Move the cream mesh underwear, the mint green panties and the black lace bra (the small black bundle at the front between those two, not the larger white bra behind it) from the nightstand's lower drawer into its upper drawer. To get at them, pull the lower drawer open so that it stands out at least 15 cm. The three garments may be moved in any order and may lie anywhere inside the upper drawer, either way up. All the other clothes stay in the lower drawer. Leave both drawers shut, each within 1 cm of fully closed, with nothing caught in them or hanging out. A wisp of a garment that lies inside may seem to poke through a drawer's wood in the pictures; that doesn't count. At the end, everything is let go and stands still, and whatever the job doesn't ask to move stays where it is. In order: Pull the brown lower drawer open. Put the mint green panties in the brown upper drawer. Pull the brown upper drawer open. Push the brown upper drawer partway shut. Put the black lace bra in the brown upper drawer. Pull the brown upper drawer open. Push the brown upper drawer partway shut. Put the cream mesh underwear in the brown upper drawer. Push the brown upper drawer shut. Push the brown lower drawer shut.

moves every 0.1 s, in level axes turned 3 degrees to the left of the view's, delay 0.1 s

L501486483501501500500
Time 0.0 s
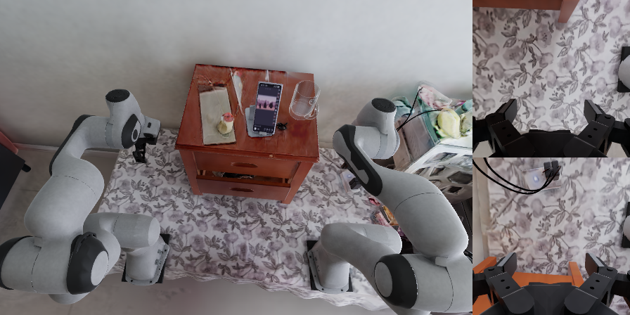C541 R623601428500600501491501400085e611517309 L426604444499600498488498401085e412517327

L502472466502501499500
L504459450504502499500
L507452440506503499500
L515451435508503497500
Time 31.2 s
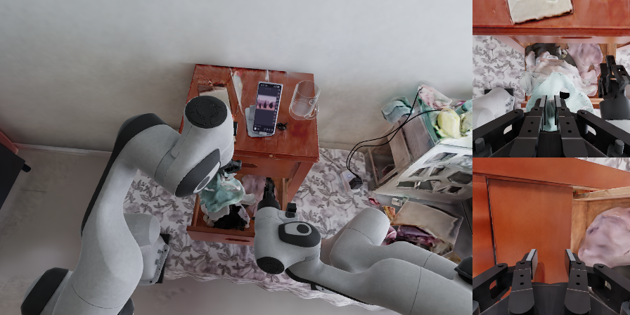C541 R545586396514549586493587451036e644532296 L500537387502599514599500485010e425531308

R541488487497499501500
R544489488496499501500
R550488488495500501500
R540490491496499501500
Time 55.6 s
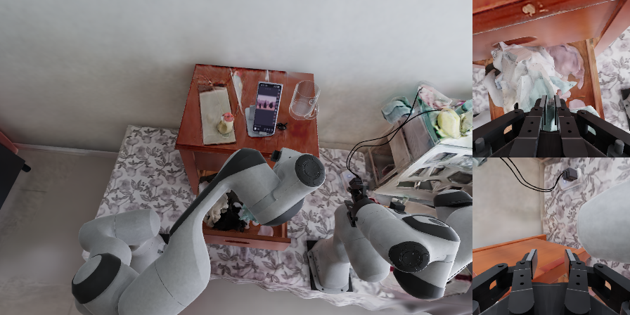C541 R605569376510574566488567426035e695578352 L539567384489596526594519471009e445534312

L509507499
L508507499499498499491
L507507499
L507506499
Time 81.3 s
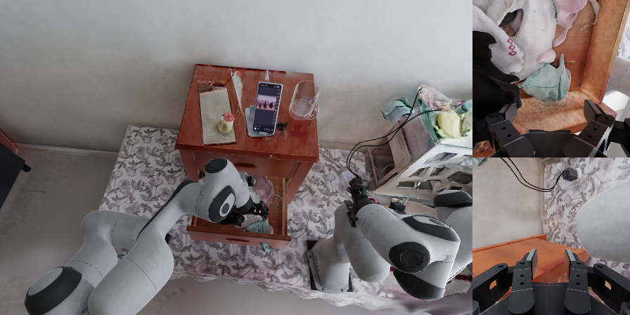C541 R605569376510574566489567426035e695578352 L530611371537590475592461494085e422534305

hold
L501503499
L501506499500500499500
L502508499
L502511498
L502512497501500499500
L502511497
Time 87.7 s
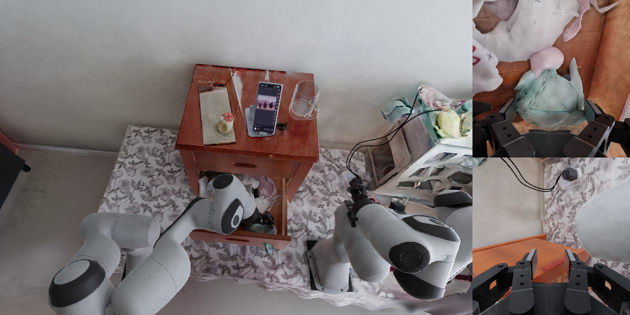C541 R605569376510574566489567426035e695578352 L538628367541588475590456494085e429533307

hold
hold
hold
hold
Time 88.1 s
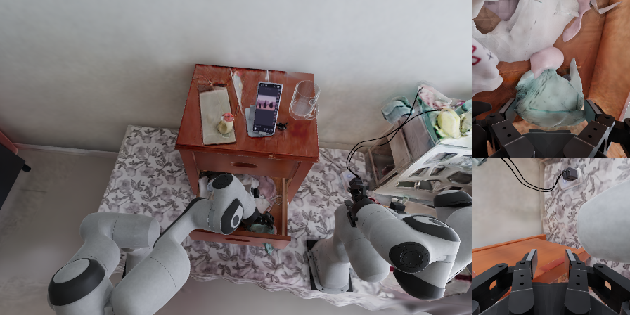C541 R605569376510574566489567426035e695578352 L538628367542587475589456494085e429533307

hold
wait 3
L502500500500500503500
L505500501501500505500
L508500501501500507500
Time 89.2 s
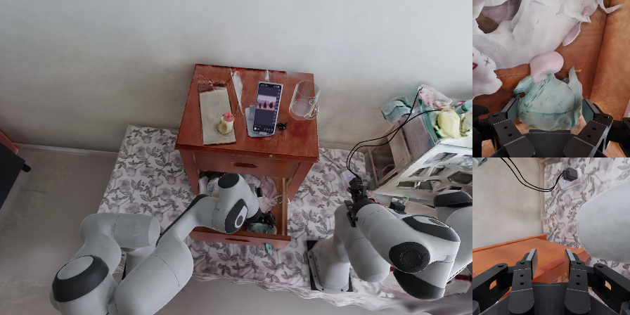C541 R605569376510574566489567426035e695578352 L538629368536590477592461492077e431532308

L517496493497499503486
L519494492497499502472
L522492491497498501475
L524489491497498500460
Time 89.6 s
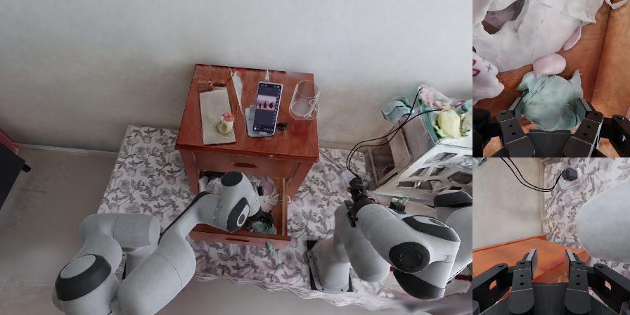C541 R605569376510574566489567426035e695578352 L538629369533592477593464491066e433532309

L526487490497498499461e511501502
L529487486496498499460
L528487486496498498460
L528487486496498498460
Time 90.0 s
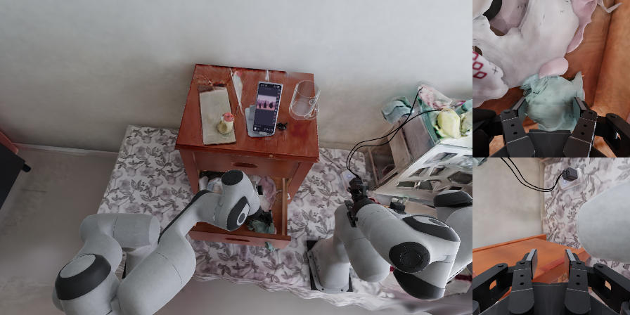C541 R605569376510574566489567426035e695578352 L537628370532592478593465490058e433532309

L528488486496498498490
L528488486496498498490
L528488486496498498490
L528488486496497498490
L528488486496497498490
L528488486496498498490
L528481488496498498490
L529475490496498498490
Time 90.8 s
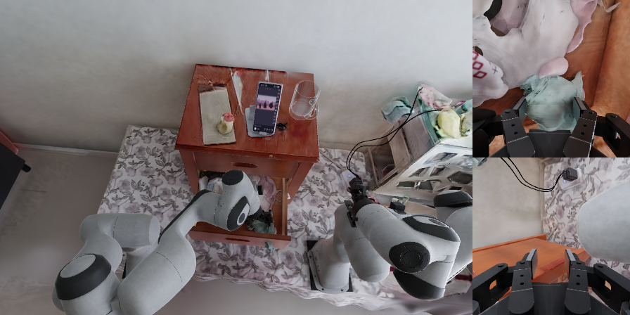C541 R605569376510574566489567426035e695578352 L537628370532592478593466491057e433532309

L527466493498498499490
L524459496500498501490
L517454500504499504490
L506455504507499509490
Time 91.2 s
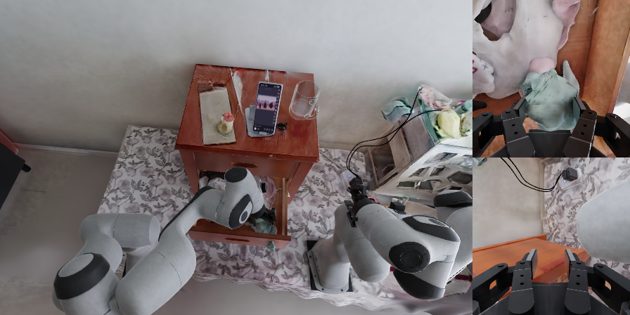C541 R605569376510574566489567426035e695578352 L541622371532592479593466490057e433531309

L496459507509499511490
L491463509510498512490
L492473506509498509490
L493481503507497507490
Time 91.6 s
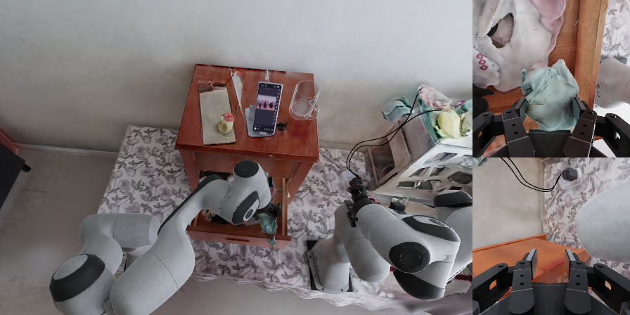C541 R605569376510574566489567426035e695578352 L541610373524596485595474485057e432532309

L495490500504497505490
L496494499503497505490
L497496498502497504490
L497495498501496503490
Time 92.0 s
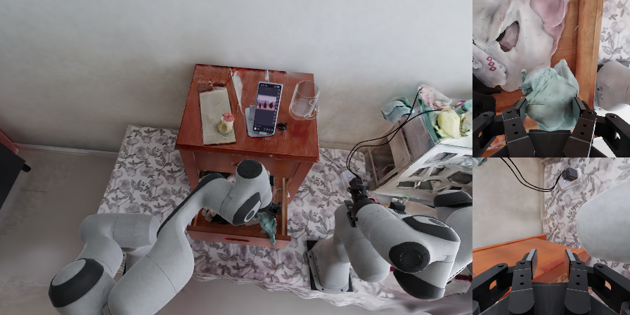C541 R605569376510574566489567426035e695578352 L540608374522597489596477484057e432533308

L498496498501496503490
L498496498501496503490
L499496499501497503490
L499497501
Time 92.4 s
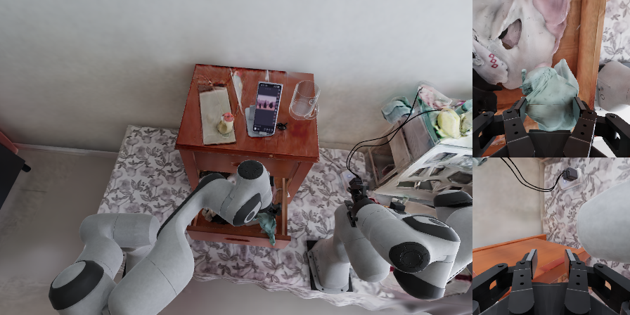C541 R605569376510574566489567426035e695578352 L539607373520597489597478486057e432534307

L500498502
hold
hold
hold
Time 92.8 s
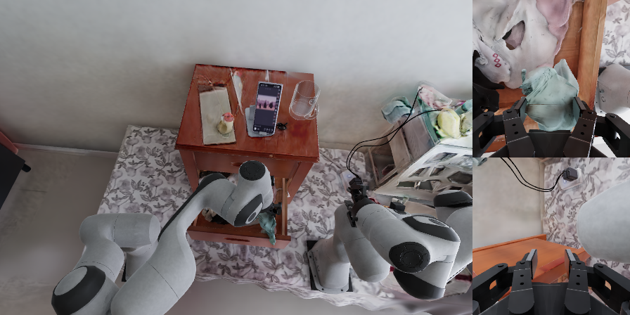C541 R605569376510574566489567426035e695578352 L539606374519598491597480487057e433536305

L500502499
L501501498
L501501498
L501501498
L501501499
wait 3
L494487502502501501490
L488473504504501503490
Re497496519 L486469504504500504490
Re496494525 L482461504506499504490
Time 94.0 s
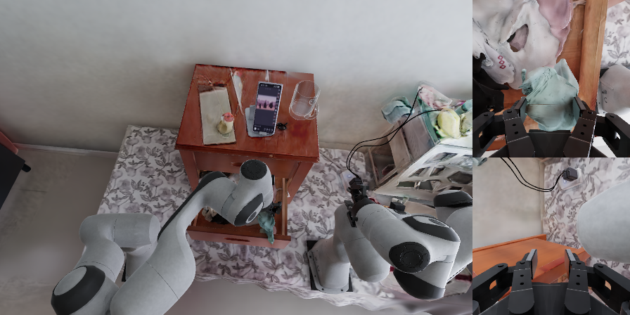C541 R605569376510574566489567427035e695578352 L538604375517598492597483486057e433536305

L479458504507499505490
L480463503507499504490
Re493490531 L479462503507499504490
Re493489529 L477461503507499504490
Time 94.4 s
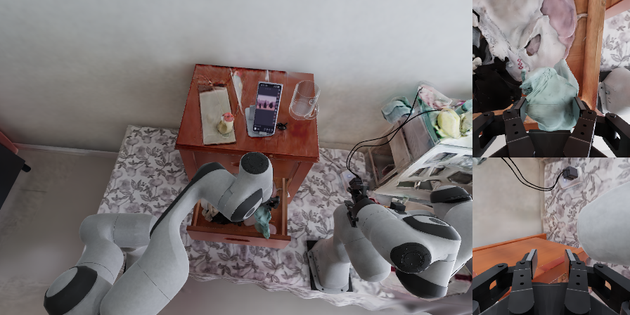C541 R605569376509574566488567427035e695578357 L533593377512599497598488485057e431535305

L477464503507499504490
R499498499 L475462503507499503490
R500497499e494491518 L472461504506499503490
R502498499e494493517 L471462503505499502490
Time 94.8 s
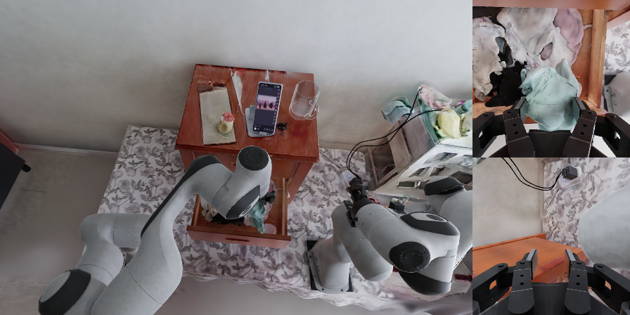C541 R605569376510574566489567426035e693576364 L527582380507600503599493484057e429535304

R487502503503500499500 L471462503505499502490
R472506507504500500500 L471463503504500502490
R459510511506500499500 L470463503504501502490
R462511509505499499500 L477472501503501501490
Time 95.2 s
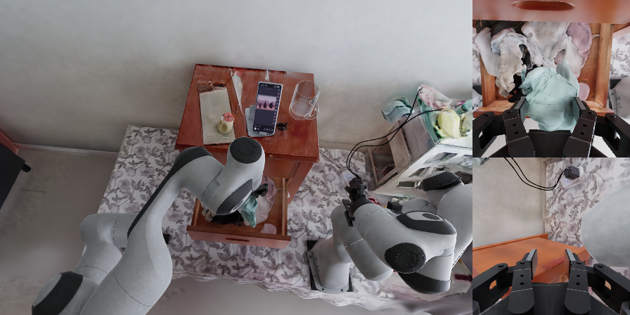C541 R602568377511573567488568428035e691571367 L519571382504600507599497486057e427535304

R460513509506499499500 L477472500503502501490
R457513510507499499500 L476470500503502501490
R452514511507499500500e491462474 L473466501504502501490
R462513509505500500500e494469471 L478472500503502500490
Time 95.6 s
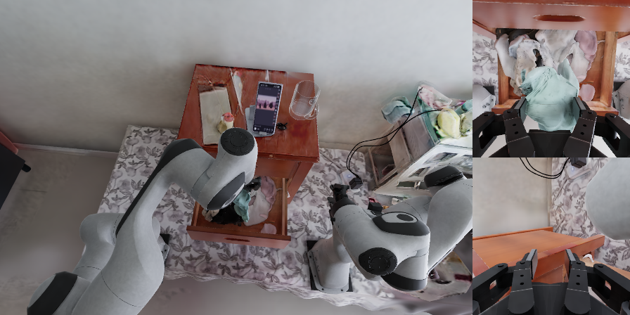C541 R591570380511569572490573432035e688561367 L513562384502600509599499487056e426535305

R462513510505501499500 L479470499503502500490
R461512512506501499500 L480468499502503500490
R455514514507500499500e482456460 L478463499502503501490
R464513511505500499500e485465462 L483469499502503500490
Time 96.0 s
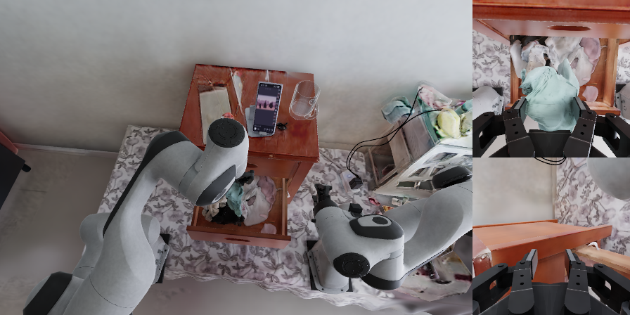C541 R579573383511565575490576436035e684550361 L507553386502599512599500487056e425534305

R463514511506500499500 L484467499501503500490
R461513513506500499500 L484466500
R455512513507500499500e465456459 L483461501500503500490
R463511510505500499500e471465461 L487468502
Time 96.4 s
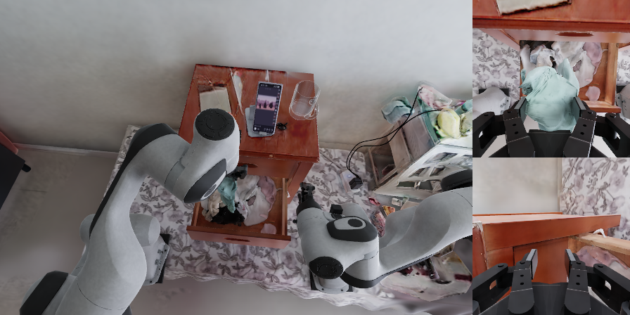C541 R568576386512560579491580441035e677539353 L502544386502599514599500487056e424533306

R462510511505500499500 L492478500
R459508511507500499500 L497489499
R453508512507499499500e450462461 L498496497
R462507508506499499500e458470463 L498498497
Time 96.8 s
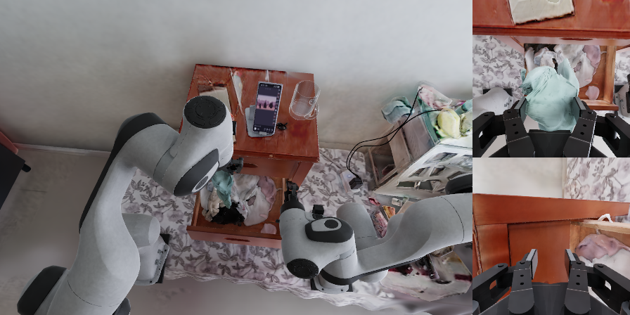C541 R557579389513556582491583445035e667528345 L500537388502599514599499487056e424531308

R461509511506500499500 L498498497
R460510515507500499500 L498498497
R455512517507500499500e441473473 L498498497
R463511513505499499500e451480474 L499499498
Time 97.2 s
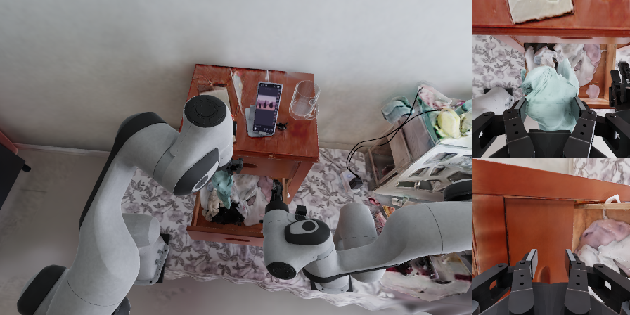C541 R547581392513550585492587451035e654520337 L500537387502599514599500486056e424530309

R465514518506499499500
R466516523507499499500
R467518527507499499500
R472517522505499499500e452494465
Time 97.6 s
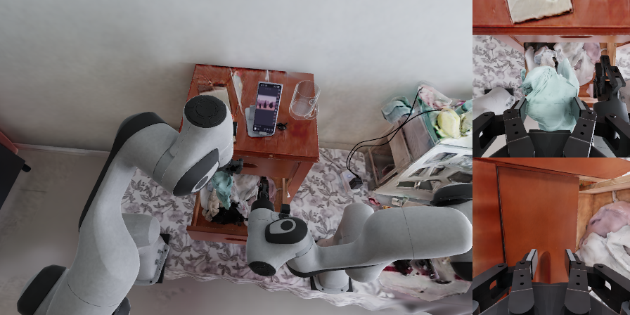C541 R537585398514544589494590456035e640514332 L500537387502599513599500485056e424530309

R476517521505500500500e454501452
R481514519505499501500
R485512517504499501500
R489510515504500501500
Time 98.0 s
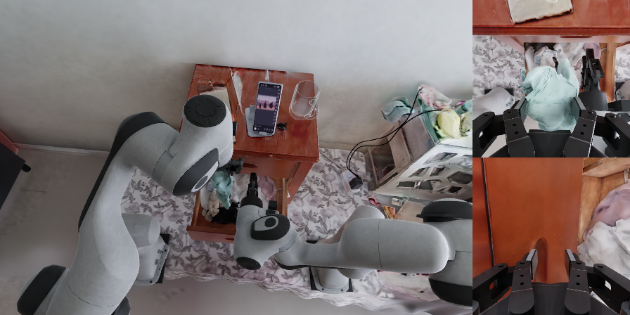C541 R530590404514539591495592461035e626513323 L500537387502599513599500485056e424530309

R491508512503500501500e474512462
R494506509
R497505507
R498503506502500502500e487513469
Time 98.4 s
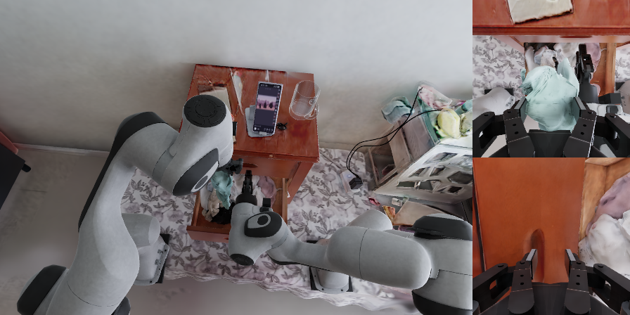C541 R526592408514536592496593464035e617515315 L500537387502599513599500485056e424530309

R498504505e486515467
R499503506
R501502505503501501500
R502501503e491515471
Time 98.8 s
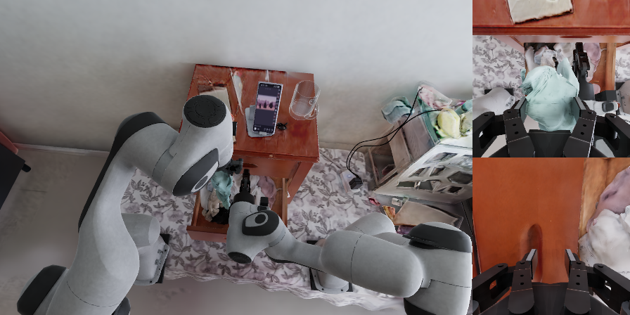C541 R525594410514535592496594465035e614516312 L500537387502599514599500485056e424530309

R502501502e494513474
R503500501
R504500501
R504501500
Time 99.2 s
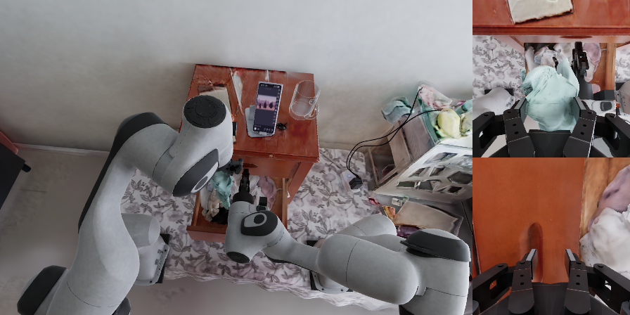C541 R524594411515534593495594466035e611518309 L500537387502599514599500485056e424530308

R504501500
R505501501
R505501501
R505500500
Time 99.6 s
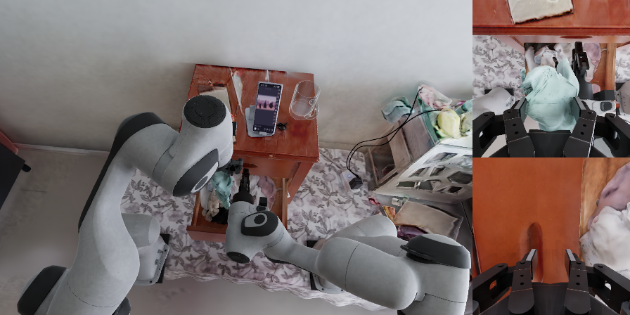C541 R524594411514534593493594466035e611519306 L500537387502599514599500485056e424530308

R503500500
hold
hold
hold
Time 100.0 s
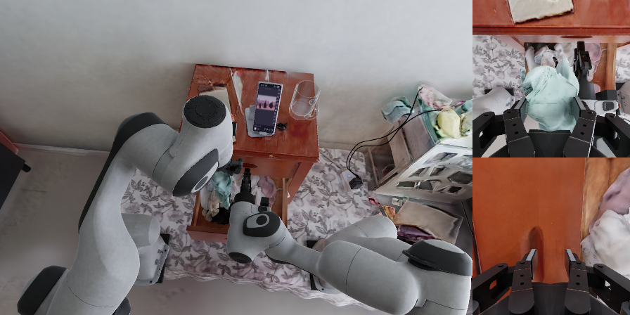C541 R525594411514533593494594467035e611520304 L500537387502599514599500485056e424531308

hold
hold
hold
hold
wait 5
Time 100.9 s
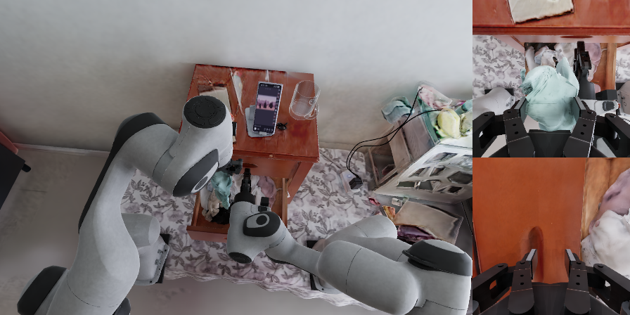C541 R525594411514533593495594467035e611520304 L499537387502599514599500485056e424531308

hold
hold
hold
hold
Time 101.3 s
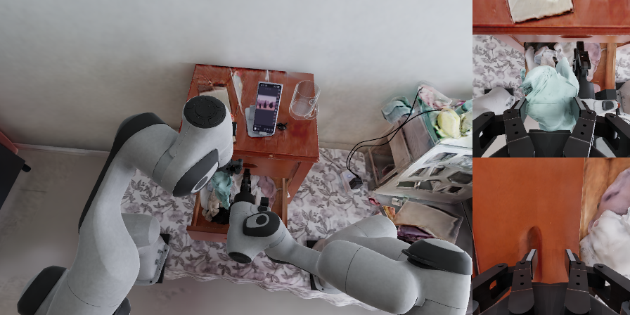C541 R525594411514534593495594467035e611520304 L500537387502599514599500485056e424531308

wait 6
R501501505
R502501511
R503502514e490509487
R502502516e486512481
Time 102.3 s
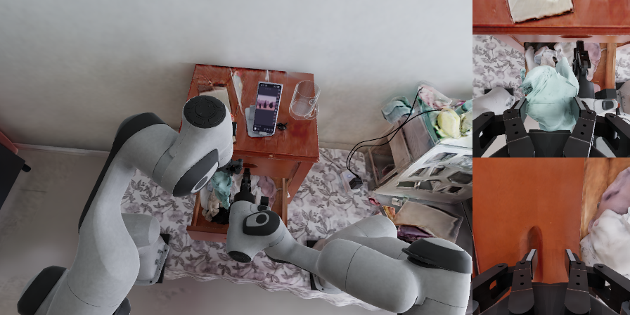C541 R525594412515535593494594466035e611520305 L500537387502599514599500485056e424531308

R502501516
R503499513
R503499509e486521470
R503501507e485524467
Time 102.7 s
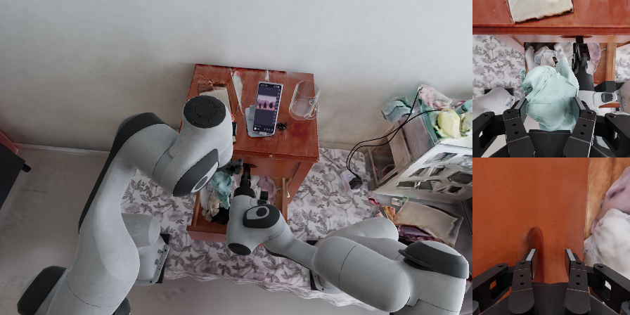C541 R525595416515536592493593464035e608521303 L500537387502599513599500485056e424531308

R503502505503499498500
R504504505503499498500
R505506504503499498500e484527467
R505509504e483529467
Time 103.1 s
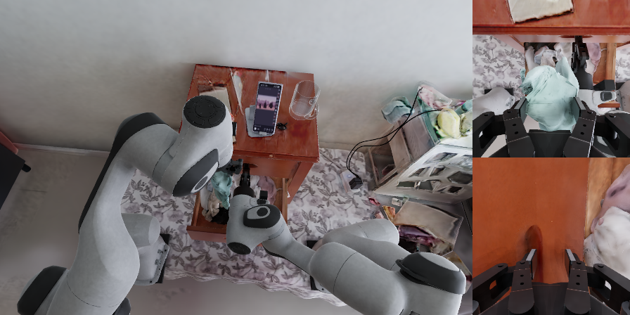C541 R525596416514536592493593465035e605524298 L500537387502599513599500485056e424531308

R505511504
R505514504
R504517501e483529473
R504520499e484529473
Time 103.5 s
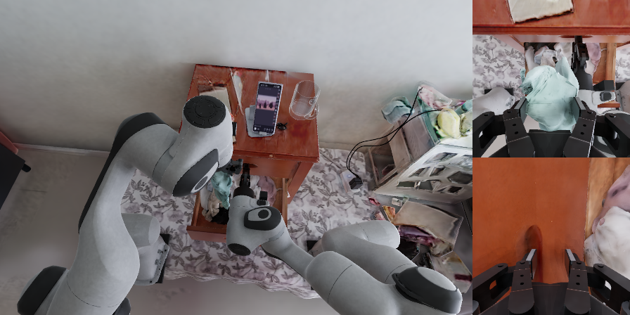C541 R525596416514534593494594466035e603529292 L500537387502599513599500485056e424531308

R503521491
R502522483
R500522470e508527473
R498522460e516527473
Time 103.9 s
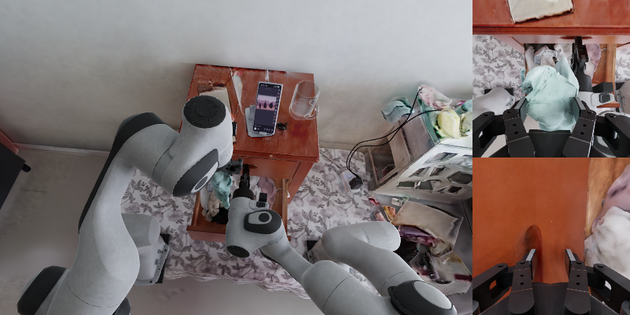C541 R525596415515533593494594468036e602535287 L500537387502599513599500485056e424531308

R497522450
R496522444
R497522453
R497522454498499499500e521519484
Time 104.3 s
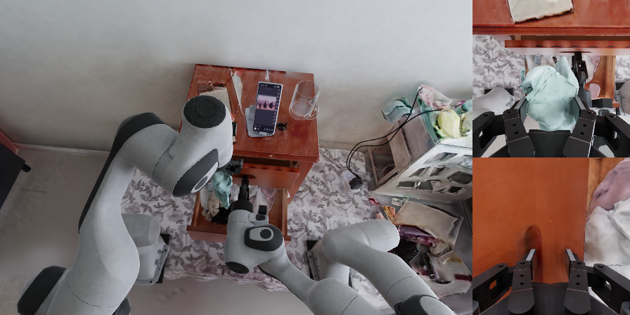C541 R523596403514532594494595469036e607541280 L500537387502599513599500485056e424531308

R497522454497500499500e518520485
R498522457497501498500
R497522454497500498500
R497521451497500498500
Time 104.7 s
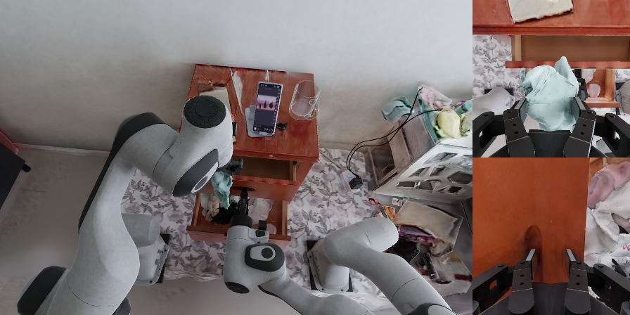C541 R521595391513532594494595469036e614545277 L500537387502599514599500485056e424531308

R496521447497501498500e516516491
R498521460497501498500e510516490
R498521459497501499500
R498520458
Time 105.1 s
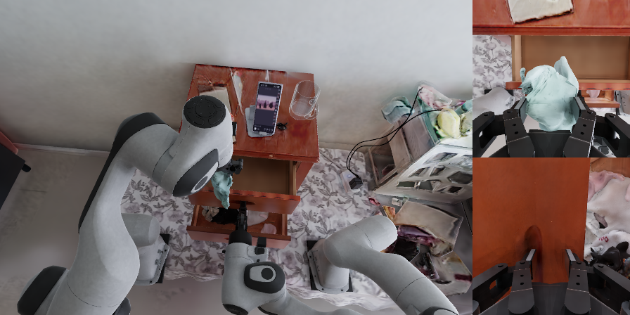C541 R519595378513532594494595468036e619548275 L500537387502599514599500485056e424531308

R497520453498501499500
R498520462498501498500e505515492
R498520462498501498500e504516492
R498519463498502498500
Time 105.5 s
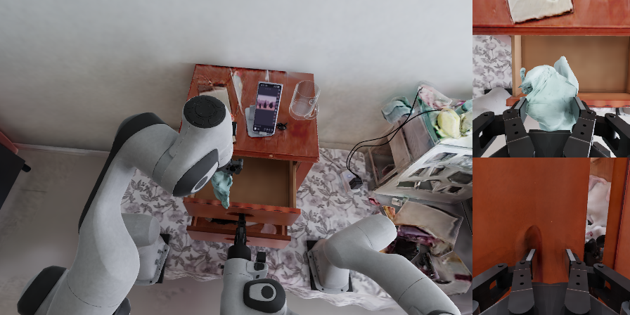C541 R518595368512532594494595468036e622550274 L500537387502599514599500485056e424531308

R500519472498502499500
R501519481
R502505489
R503491493
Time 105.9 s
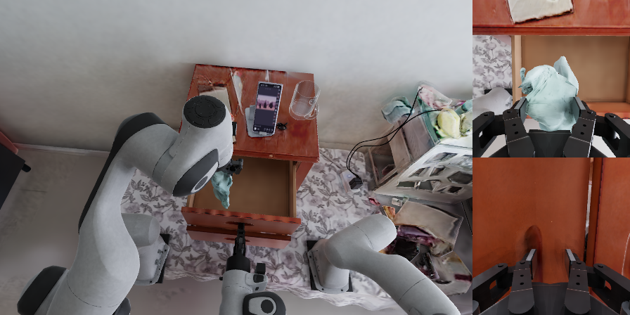C541 R517595361512533594494595468036e624553273 L500537387502599514599500485056e424531308

R506486481497501499500
R509482469496501499500
R512483460496500500500e523505501
R521479467491498502500e537499509 L513503500
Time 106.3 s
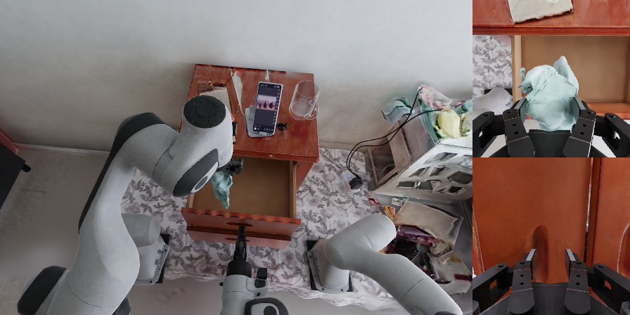C541 R517591355512536593494593465036e627552274 L500537387502599514599500485056e424531308

R529475479487496504500 L527506500
R529476492488496504500 L529507501
R533476499486496505500 L537509502
R536478501485495506500 L541508503
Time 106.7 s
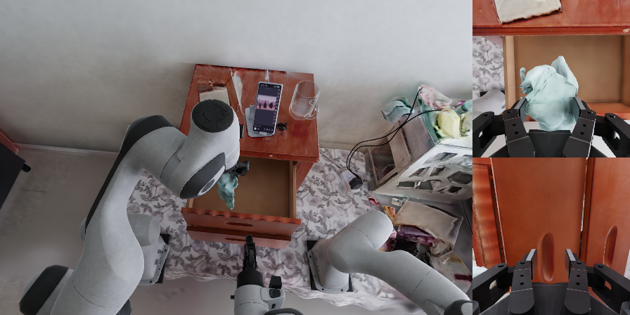C541 R522583346505548588492588453036e639549279 L505539386503599514599499483056e425530309

R532483502487496505500 L537504503
R535480502486495506500 L526500502
R537478501485495506500 L515496502
R533481502488496505500 L509493501
